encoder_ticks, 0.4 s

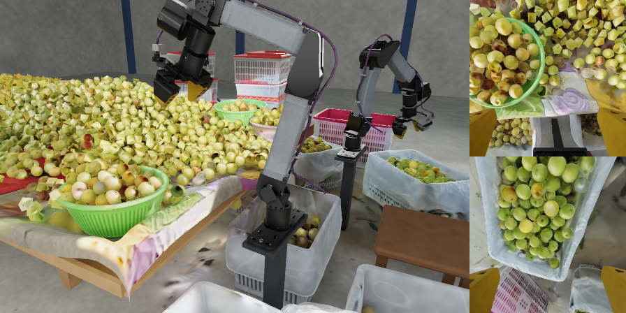R joints -121 97 59 -37 0 92, -177 -642 408, -13 -21 -97, 53 81 -25, 93. L joints 14 77 98 -84 6 12, 271 396 670, 47 0 -88, 0 -100 0, 93. Camera -302 1019 823, 51 -79 -34, -84 -54 0
667,3153,2717,1623,2048,3093,93,2203,2921,3158,1096,2120,2182,93

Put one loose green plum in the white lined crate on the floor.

668,3134,2711,1639,2048,3090,93,2203,2921,3158,1096,2120,2182,93
